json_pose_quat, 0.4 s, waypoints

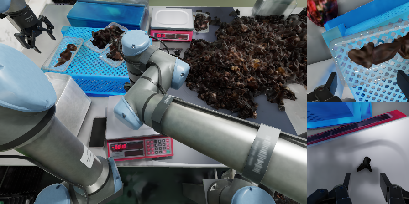R 395 52 182, 0 0 -100, -17 -99 0, 45. L 611 493 278, 0 0 -100, 91 -41 0, 87. Camera 75 2 759, 46 0 -89, 1 -100 0
{"right": {"position": [0.395, 0.052, 0.182], "rotation": [0.000, 0.997, -0.083, 0.002], "gripper": 0.045}, "left": {"position": [0.611, 0.493, 0.278], "rotation": [0.000, -0.839, -0.544, 0.003], "gripper": 0.087}}

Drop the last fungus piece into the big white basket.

{"right": {"position": [0.395, 0.050, 0.123], "rotation": [0.005, 0.999, -0.053, -0.002]}}
